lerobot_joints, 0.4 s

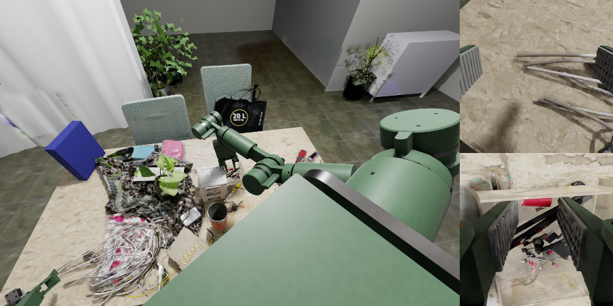R joints 148 -104 96 33 -19 -99 -143, 550 -422 127, -10 -14 -99, -48 -86 17, 34. L joints -79 -90 105 -100 18 45 -21, 608 417 126, 73 0 -69, 0 -100 0, 85. Torso joints 319. Base. Head -40 49. Camera 102 -41 920, 51 -43 -75, -64 -76 0
{"right_j1.pos": 148.0, "right_j2.pos": -103.9, "right_j3.pos": 95.6, "right_j4.pos": 33.3, "right_j5.pos": -19.0, "right_j6.pos": -98.6, "right_j7.pos": -142.8, "right_grip.pos": 39, "left_j1.pos": -79.2, "left_j2.pos": -90.1, "left_j3.pos": 105.3, "left_j4.pos": -100.2, "left_j5.pos": 18.4, "left_j6.pos": 45.3, "left_j7.pos": -21.5, "left_grip.pos": 100, "t1.pos": 319.0, "forward.pos": 0.0, "left.pos": 0.0, "turn_left.pos": 0.0, "pan.pos": -39.9, "tilt.pos": 48.7}

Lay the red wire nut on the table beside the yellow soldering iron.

{"right_j1.pos": 148.4, "right_j2.pos": -103.7, "right_j3.pos": 95.8, "right_j4.pos": 32.7, "right_j5.pos": -18.8, "right_j6.pos": -98.6, "right_j7.pos": -142.9, "right_grip.pos": 27, "left_j1.pos": -79.2, "left_j2.pos": -90.1, "left_j3.pos": 105.3, "left_j4.pos": -100.2, "left_j5.pos": 18.4, "left_j6.pos": 45.3, "left_j7.pos": -21.5, "left_grip.pos": 100, "t1.pos": 319.0, "forward.pos": -0.3, "left.pos": 0.0, "turn_left.pos": 0.0, "pan.pos": -39.9, "tilt.pos": 48.6}
